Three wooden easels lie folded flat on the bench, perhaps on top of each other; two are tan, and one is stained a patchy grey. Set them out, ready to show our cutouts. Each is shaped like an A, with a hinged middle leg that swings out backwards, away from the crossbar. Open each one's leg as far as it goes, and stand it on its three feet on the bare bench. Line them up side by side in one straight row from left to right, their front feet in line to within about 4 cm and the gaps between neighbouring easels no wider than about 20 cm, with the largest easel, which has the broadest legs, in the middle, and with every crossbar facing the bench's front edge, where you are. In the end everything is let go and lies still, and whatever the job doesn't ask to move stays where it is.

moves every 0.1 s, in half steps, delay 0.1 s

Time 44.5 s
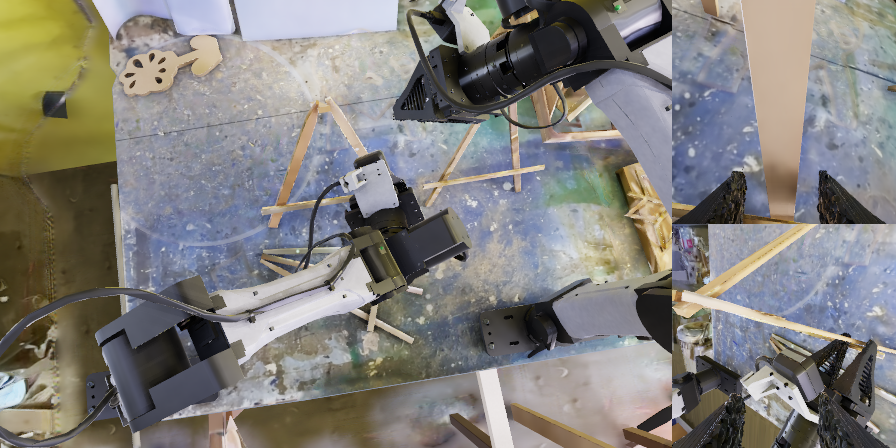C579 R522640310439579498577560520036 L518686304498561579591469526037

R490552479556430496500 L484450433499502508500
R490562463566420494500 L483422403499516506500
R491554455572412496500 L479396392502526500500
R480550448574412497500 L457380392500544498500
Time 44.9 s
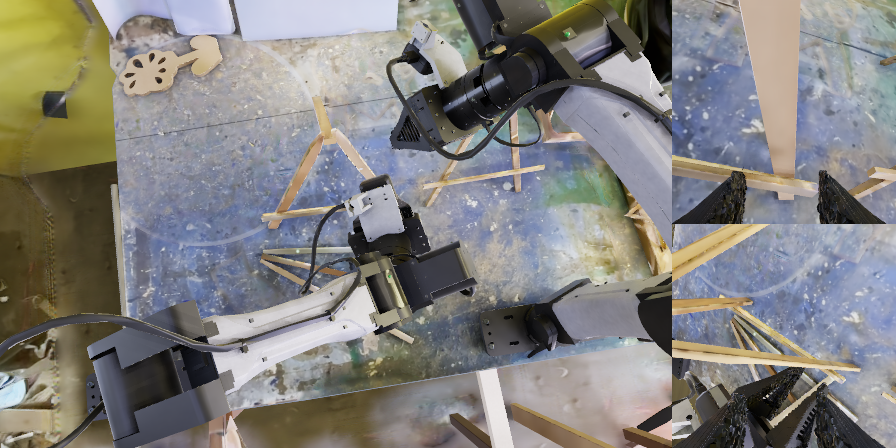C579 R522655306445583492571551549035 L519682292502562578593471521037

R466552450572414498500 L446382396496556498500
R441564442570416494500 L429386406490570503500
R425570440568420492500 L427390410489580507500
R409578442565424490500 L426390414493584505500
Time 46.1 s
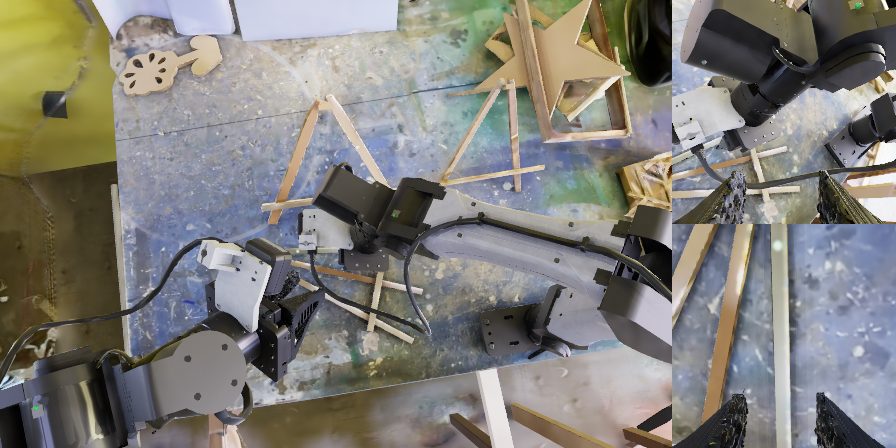C579 R505697279472596498502503600035 L494637259564558550576458451037

R492498497504492502500 L496464496505506493500
R489496495504492502500 L496462498507506493500
R491496495504492502500 L496462498507506491500
R492496497504494502500 L496464500507504491500
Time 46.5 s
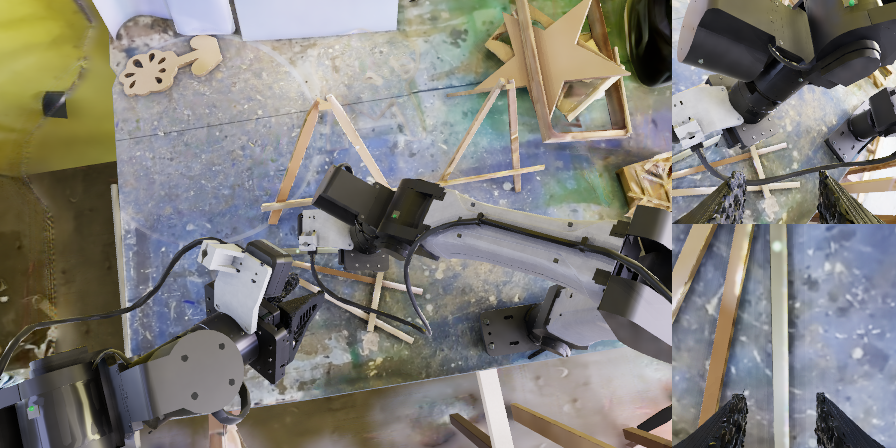C579 R505697279472596498500502600035 L494636258565558548575458449037

R492496499 L496474500505502493500
R494496503 L500486500
R496496502
R496496502
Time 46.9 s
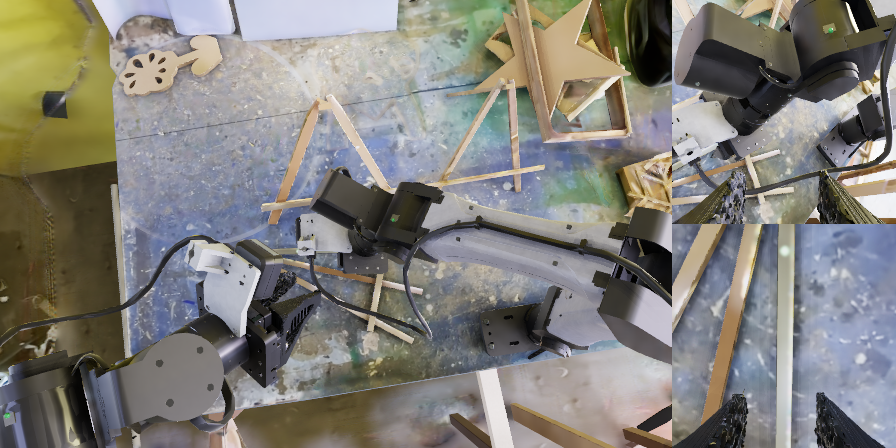C579 R504697278472596499498501600035 L494632258568555549573457447037

R496496502
R496496500
R496496500
R496496500
R496496500
R496496500
R496496502
R496498502
R496498502
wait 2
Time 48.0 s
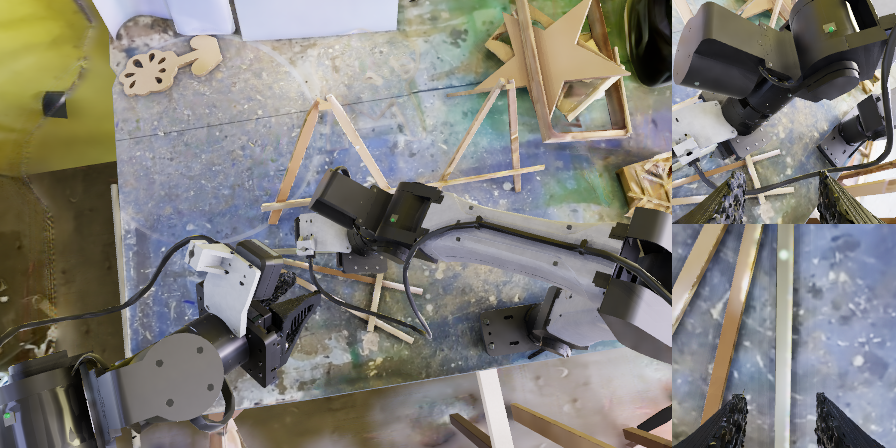C579 R504696278471596499498500600035 L494632258568555549573457447037

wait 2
R492508503500500504500
R485516506503500510500
R489528505503500508500
R498542500
R511550495
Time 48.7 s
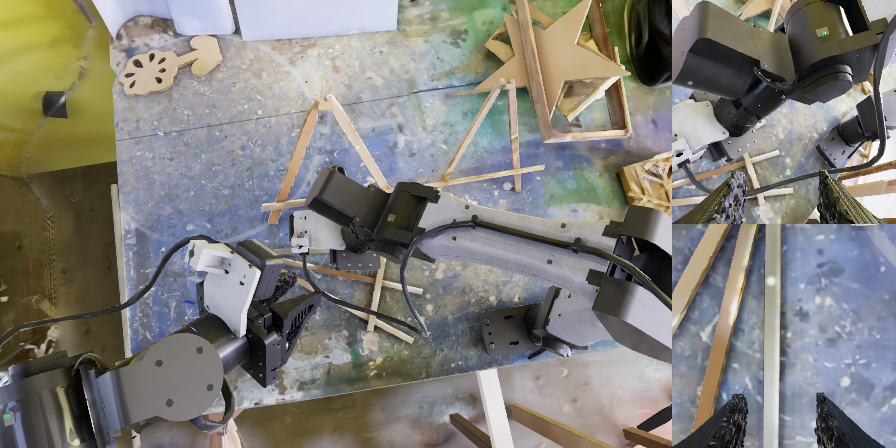C579 R500697280467594501498498600035 L494632258568554549573457447037

R519552490
R519540490497500494500
R519534490
R521528490495500495500
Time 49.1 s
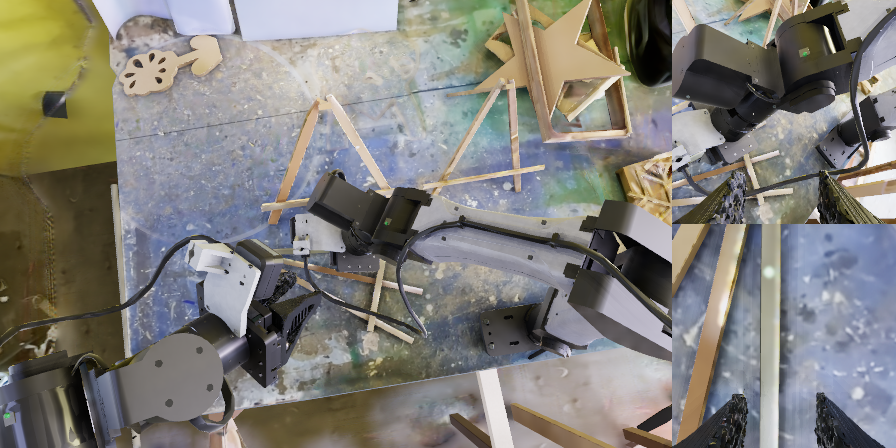C579 R500702280467594501498498600035 L494632258568554549573457447037

R527528487495500493500
R527526487495500491500
R527524487495500493500
R525522487495500493500
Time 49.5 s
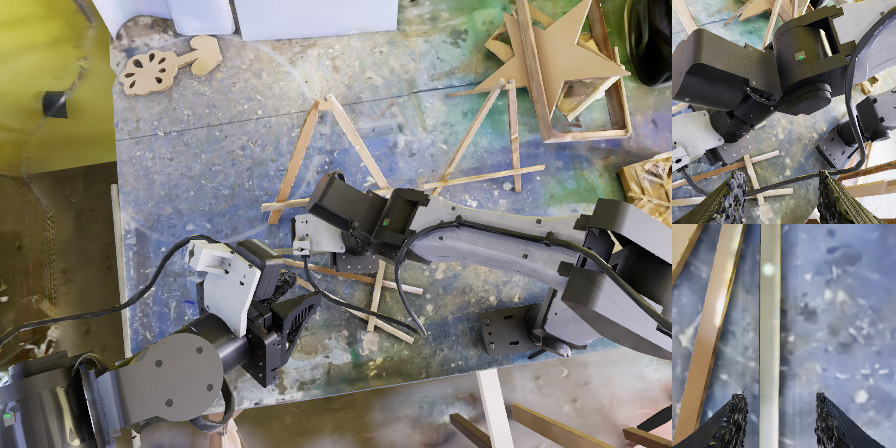C579 R501703280468595501498498600035 L494632258568554549573457447037

R525520487495500493500
R523520487495500493500
R523518487495500493500
R521516490495500495500
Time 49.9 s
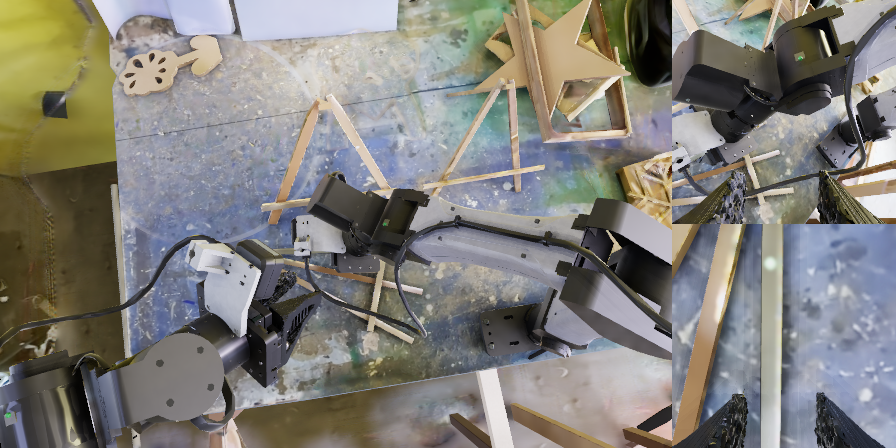C579 R501704280469595501498499600035 L494632258568555549573457447037

R515510492
R507506495
R504502496
R504502496
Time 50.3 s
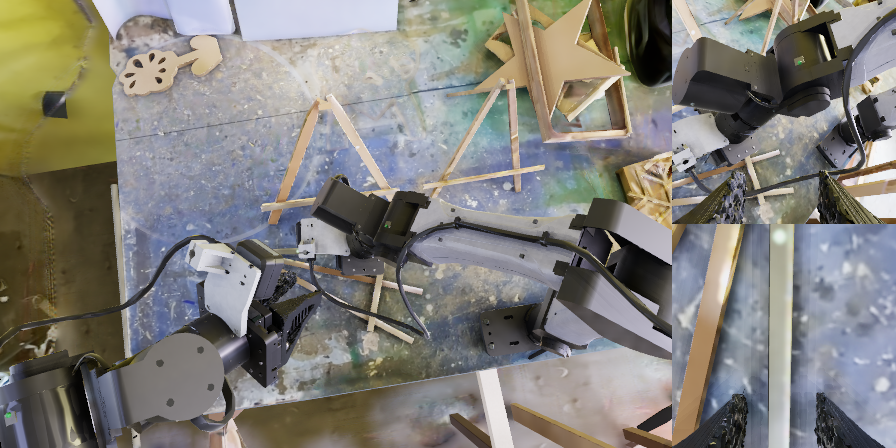C579 R503706279470596500498500600035 L494632258568555549573457447037

R504502498
R504502498
R504500498
R504500496
R504500496498500500465
R504500496498500500465
R502500500502500498487
R504500502502500498492
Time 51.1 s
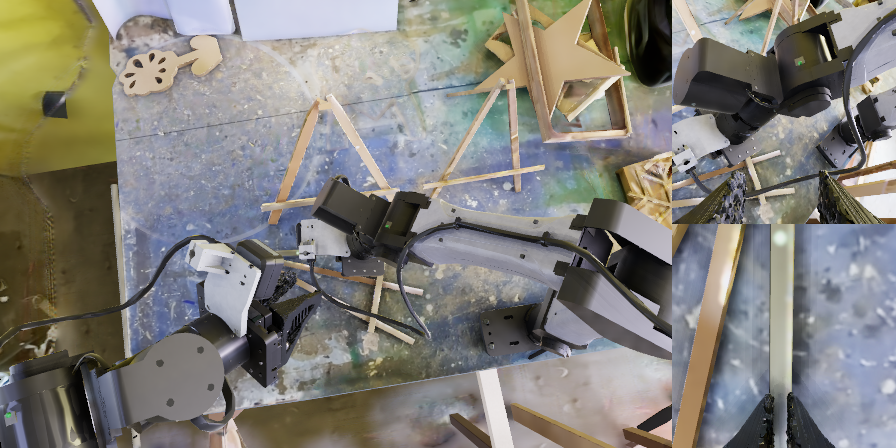C579 R503706278470595498498501600009 L494632258568555549573457447037

R504500502502500498492
R504500502502500498492
R504500502
R504500502
R514494496499500494492 L512494499503508494500
R523488489495500489492 L524488497509518487500
R522454485491498493492 L528494499516530482500
R528422481486496498492 L528496499525540477500
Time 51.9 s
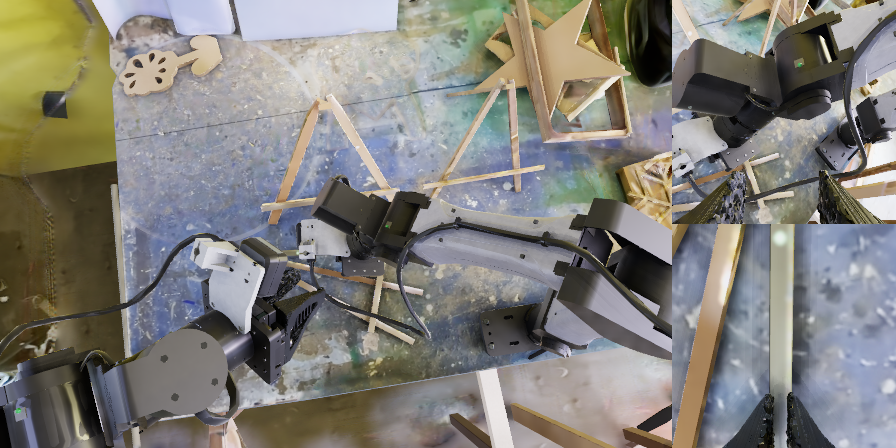C579 R504706278470596498498501600009 L495634259569553549572456446037

R542386483478494517492 L524496495531546474500
R543358491473494541492 L527492493535552472500
R567358508473502564492 L529490491539552471500
R595380507474504573492 L527490491541554471500
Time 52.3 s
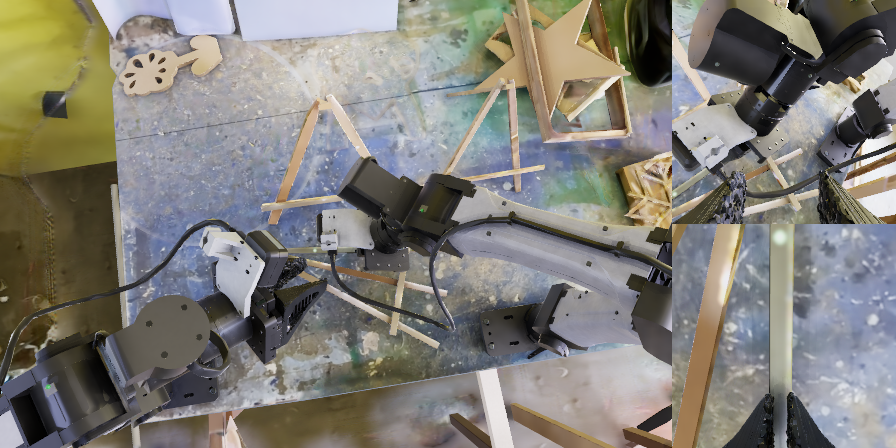C579 R512692278464593492499509600009 L496641263578544544561457434037

R614406513484514574492 L525490487541554471500
R605410522497522577492 L523486487543554469500
R579396539520528582492 L520484484543552469500
R556382552538532584492 L518486484543552471500
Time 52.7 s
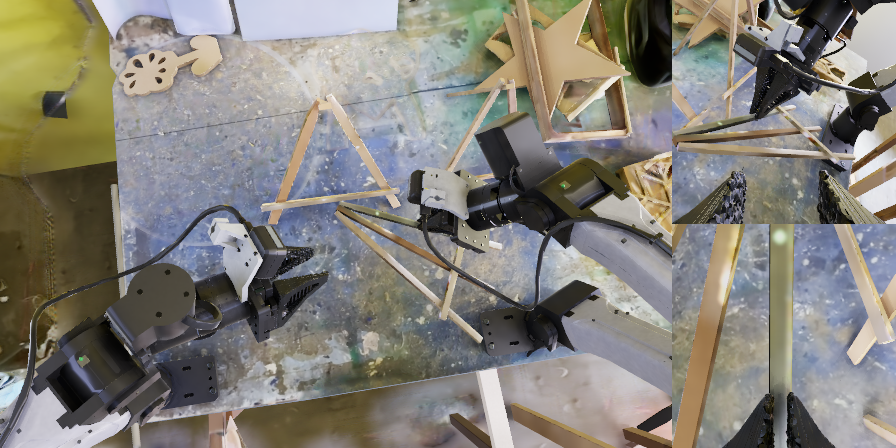C579 R535681286437577498517517597009 L497648266588532535546461420037

R509366539548520585492 L516490484541548475500
R469350530556506584492 L515494486542546477500
R418340502554480580492 L510498483540544479500
R391332484549466577492 L506496483540544479500
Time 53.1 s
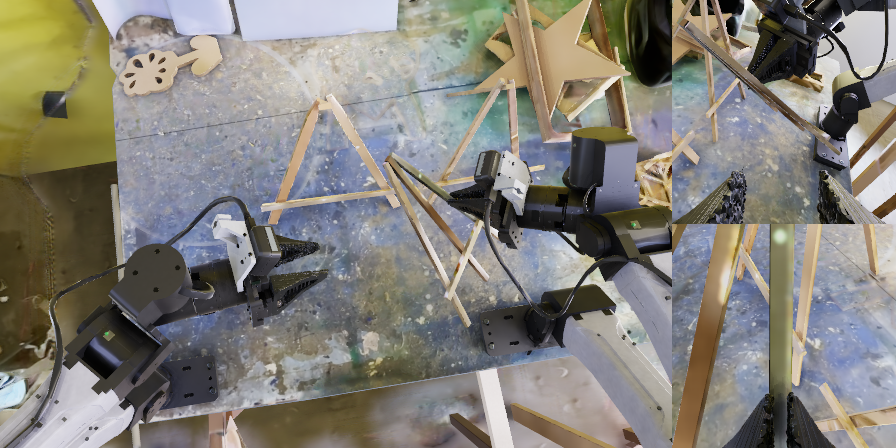C579 R540669292416549524531506595009 L497652268595521525530468410037

R373336466545456571492 L504494481540542479500
R375340462542458568492 L504494481540542481500
R386348469540466566492 L502498480538540481500
R395356480538476564492 L500500480538538483500
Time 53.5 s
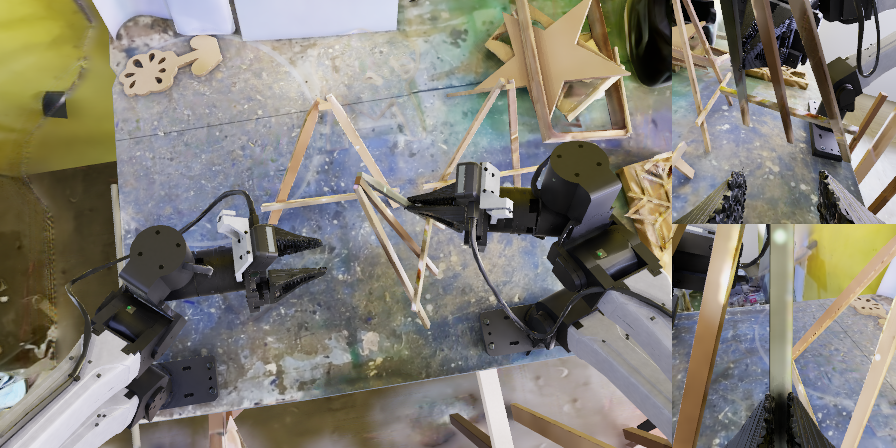C579 R521654285402520509509497600009 L497657270598513514517476404037

R408378489531488561492 L496508480533536486500
R420388487529494559492 L494512483531532488500
R442416489519496546492 L494516485519526492500
R459440491512498533492 L494520485510520497500
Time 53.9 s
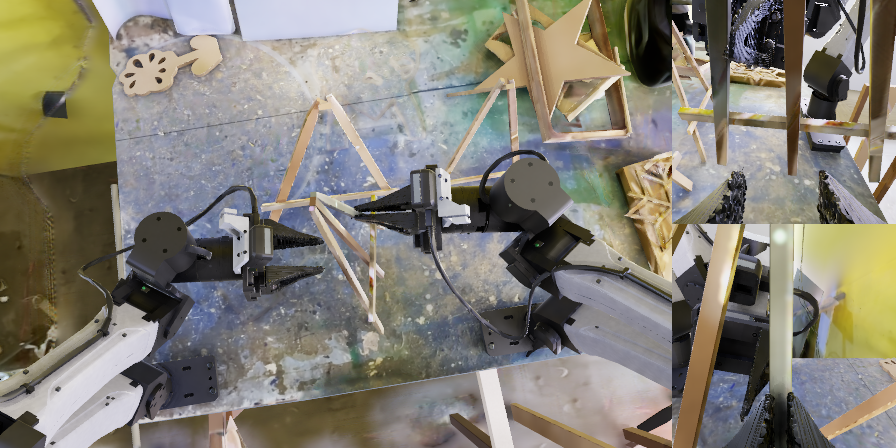C579 R505648282400503497497494600009 L497662271600508504505484401037

R481448496511500525492 L496510484506516497500
R492450497510502521492 L496502484506514497500
R498450500510502519492 L498500484504512498500
R498454500510502517492 L496500486504510500500
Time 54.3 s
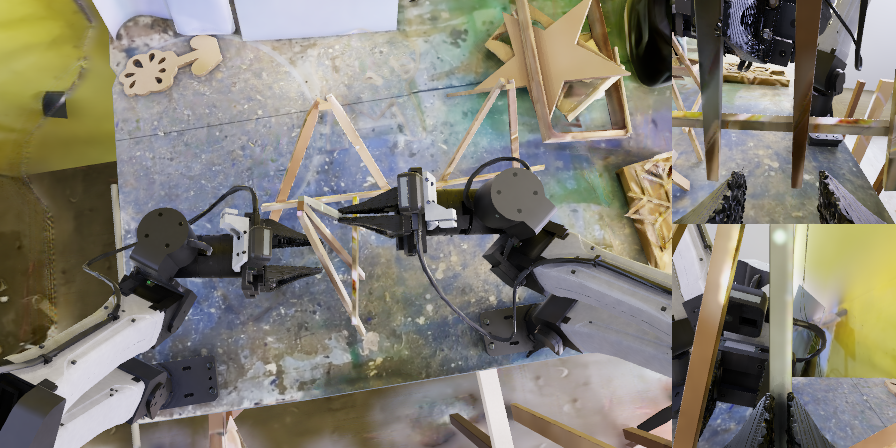C579 R501647281400497497497493600009 L497663270600507501502486401037

R500458500510500515492 L498502486502510500500
R500460500508500515492 L498504486502510500500
R500464498508500513492 L499504488500508500500
R498472500507500509492 L497504492
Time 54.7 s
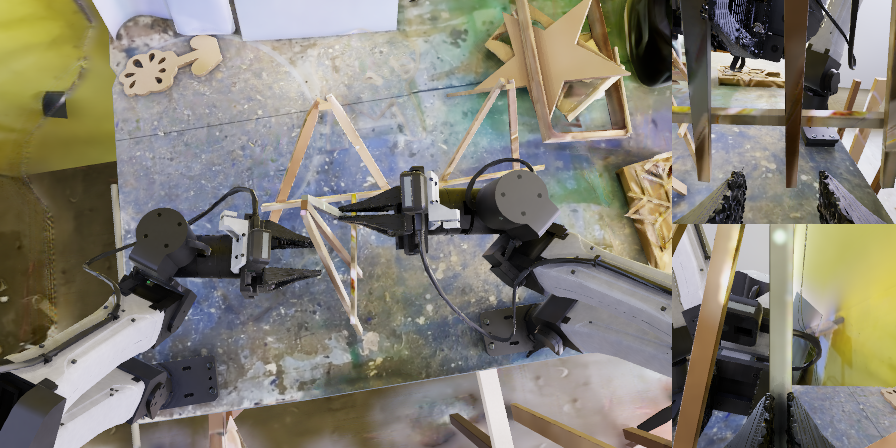C579 R501644281400494497497491600009 L497663269600506498499488401037

R498480500505500507492 L498502496
R498486502 L500504498
R498490502
R498494502
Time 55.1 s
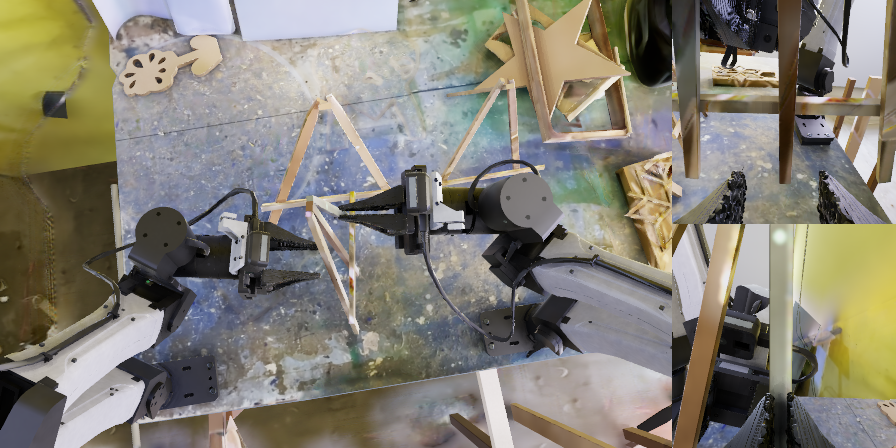C579 R501642281401491497498489599009 L496663269600506497497488401037

R498496502
R498496502
R498496502
R498496502
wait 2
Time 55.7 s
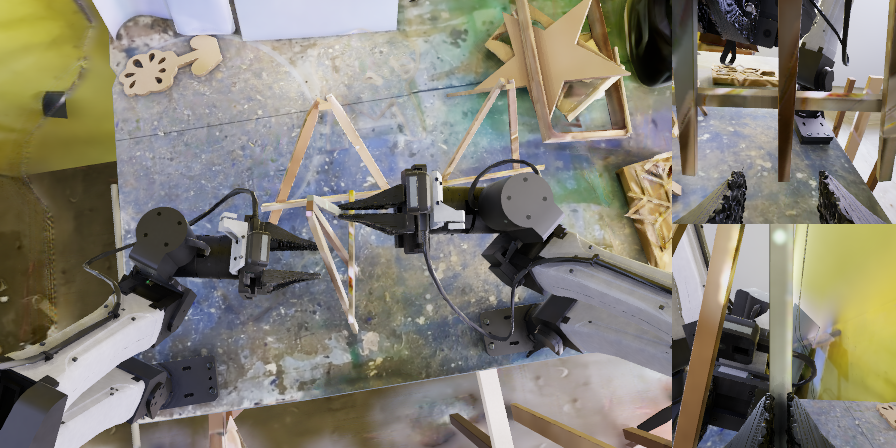C579 R501641281401490497498489599009 L496663269600506496497488401037

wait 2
L511498507502494500500
L520496514504490500500
L542496513506490499500
L560494513508490499500
L566488510508492497500
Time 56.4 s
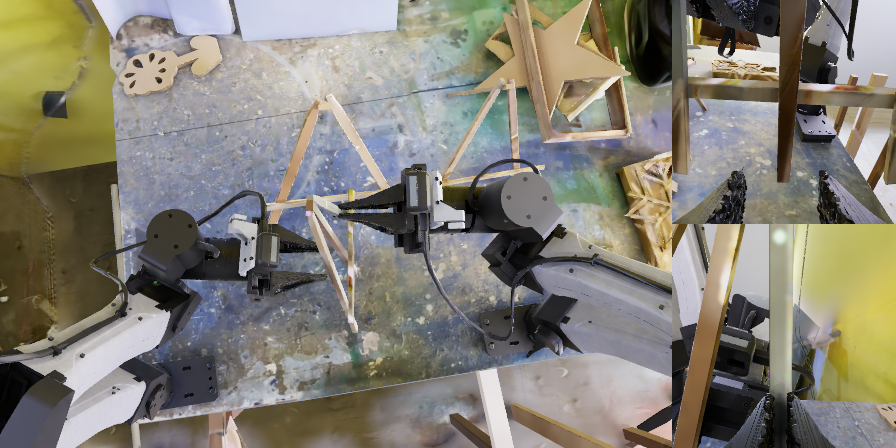C579 R501641281401490497498489599009 L500666268600509497498486401037

L564476515509492495500
L550470518511494493500
L540470515509496491500
L524470517507496491500
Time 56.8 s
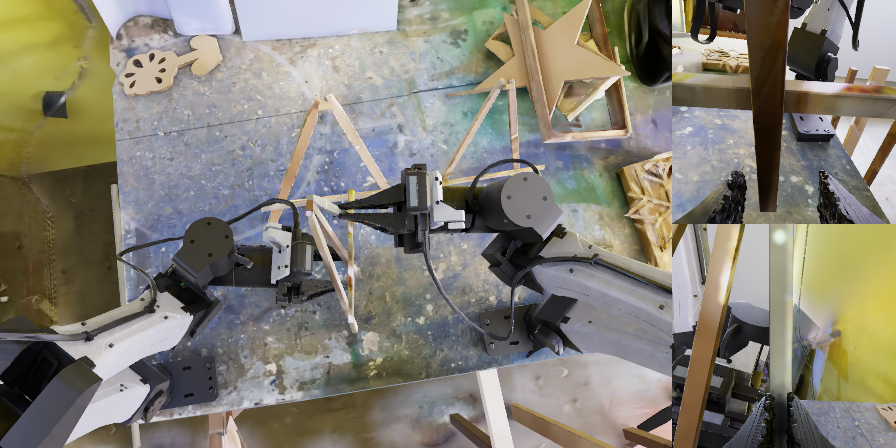C579 R501641281401490497498489599009 L508669266599512496498485401037

L518468516507496491500
L514462518509496489500
L514462516511498489500
L514462516511498489500
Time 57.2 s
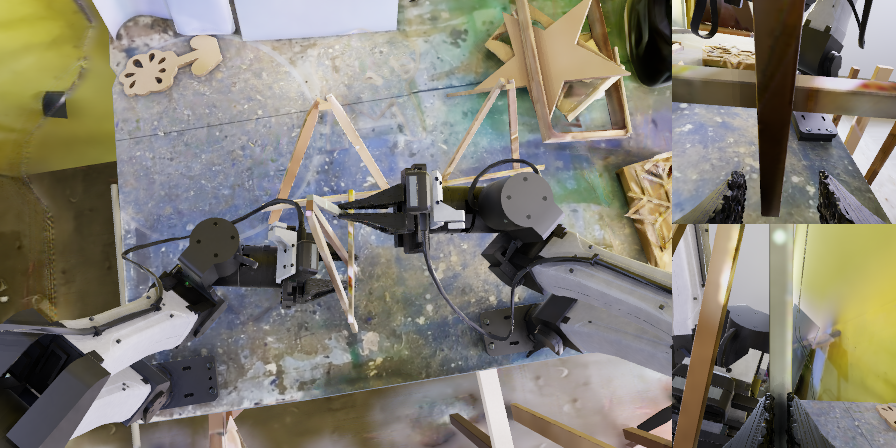C579 R501641281401490497498489599009 L508670266599512497499484401037

L514462515511498491500
L512468513509498491500
L507480505505498495500
L502488502502500498463
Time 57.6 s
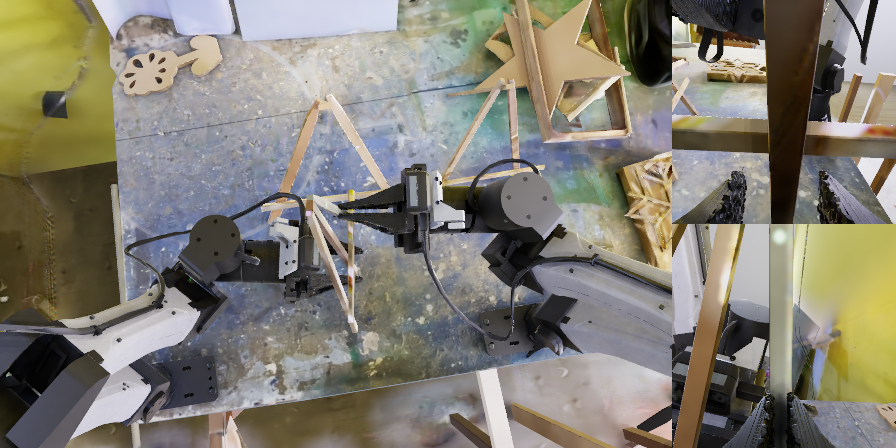C579 R501641281401490497498489599009 L510667268600509497499487401037

L500494500500500498463
L500496500502500498484
L500496502502500498492
L500496502502500500492
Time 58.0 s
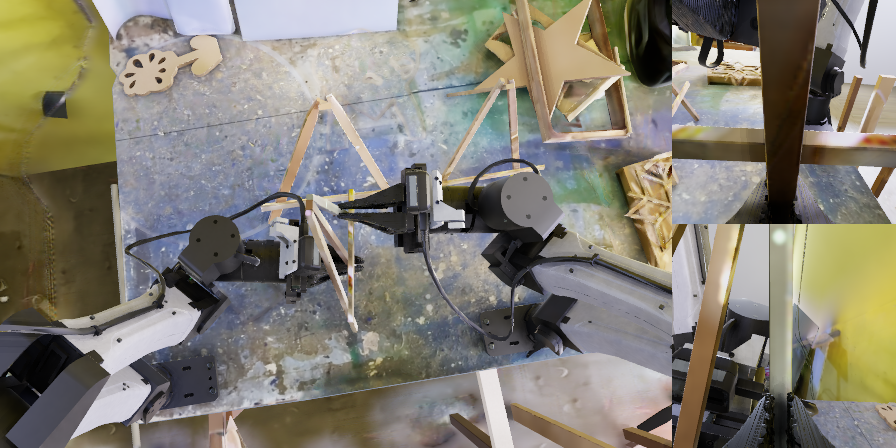C579 R501641281401490497498489599009 L510666268600509498499488401009

L500496502502500500492
L500496502
L500496502
R509532493491496477492 L479530488492506519492
R517564488483490456492 L459564475482510536492
R540560479481486442492 L425566460482514550492
R557556471482484434492 L400564451481518559492
R565534472486484435492 L392540456485518558492
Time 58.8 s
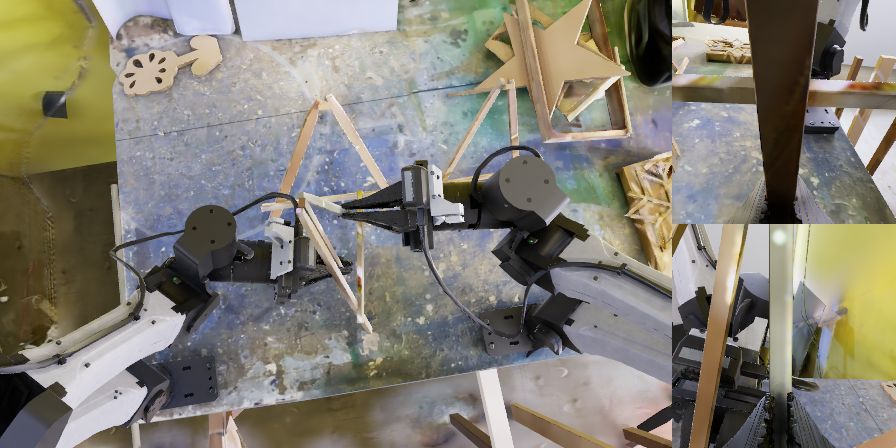C579 R502642281400500496496492600009 L507668267598518497499486401009

R565520474491486437492 L387522461489518558492
R551500486496490452492 L403502483495510547492
R538482496502494468492 L417488500502504536492
R525500493498496480492 L439496491497504527492
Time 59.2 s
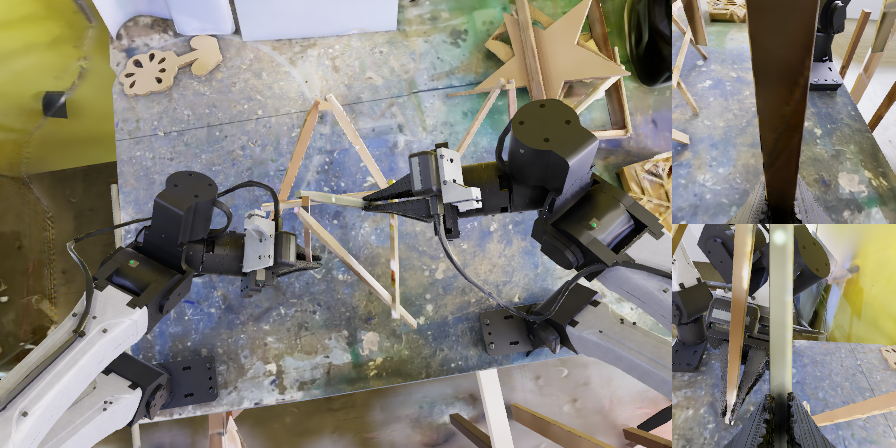C579 R509636282403525494491490599009 L495666270592538496499491400008

R517522488494496485492 L459514481492504517492
R512536484491496489492 L475526473487504512492
R511530487491496491492 L483518476489504507492
R509524489493496495492 L490512481491502505492
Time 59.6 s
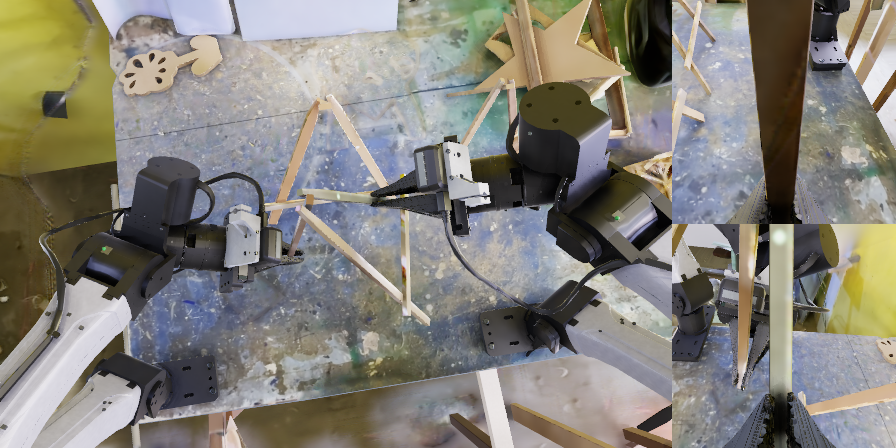C579 R510634282405530494490490599009 L490665270589545496500492400008

R509522489495496495492 L490510483492502503492
R507518491496496496492 L494506485492502501492
R505514491 L495504489494502501492
R505514493 L497502488494502499492
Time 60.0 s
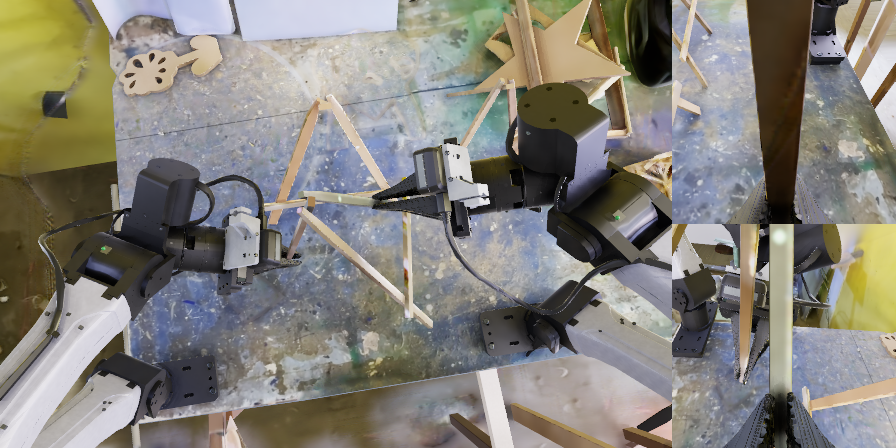C579 R511635282405531493490491599009 L489666269588547495500491400008

R503512494 L497502490
R503512494 L497502490
R503512494 L497502490
R503510494 L497502490
R504510496 L497500492
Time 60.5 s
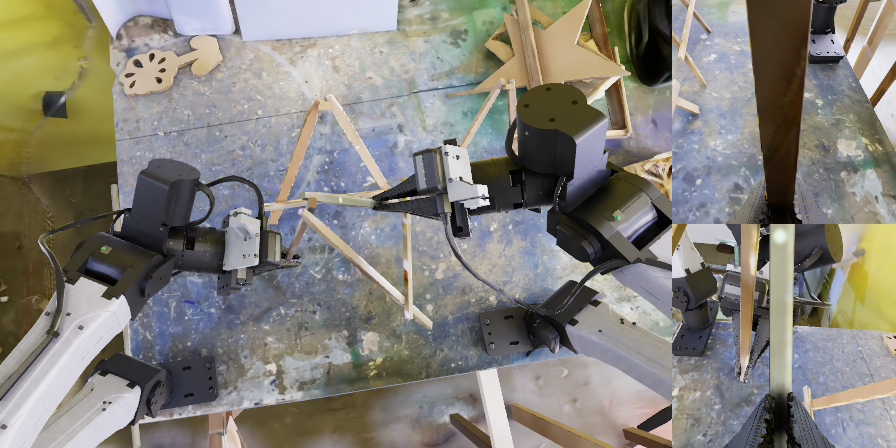C579 R511636282405531493489491599009 L489666269588547495499491400008

R504510496 L497500492496502498525
R504510496 L497500492496502498525
R504508496 L499500492496500498520
R498496498 L503496494
R496488500505498505492 L504496496
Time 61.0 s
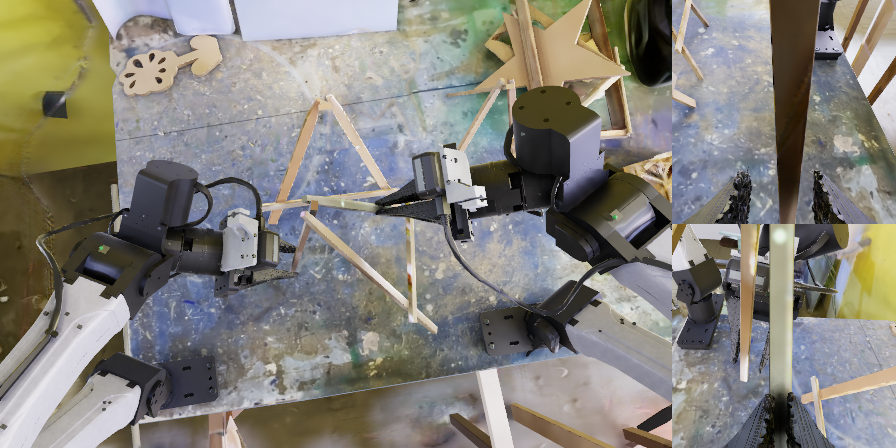C579 R512638281406534491489495599009 L488667269588547495500489401032

R496488500505500505492 L504498496
R496488502504500504492 L494502487494504501500
R496488502504500504492 L486502480492506501500
R496488502 L471494477492508501500
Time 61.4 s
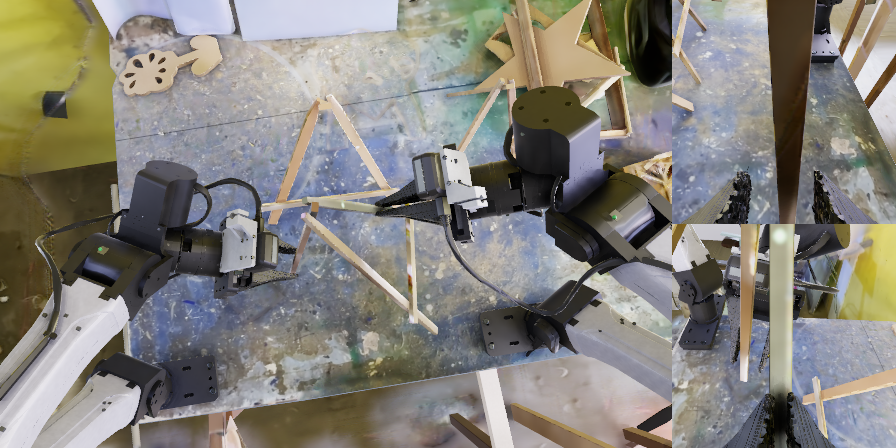C579 R512638281406533491488495599009 L488666268588547494499489401033

R496488502 L457484481496508500500
R497486508504504504492 L450470488498506500500
R495486513506506503492 L446466488
R484488532506522503492 L442464487493500505500
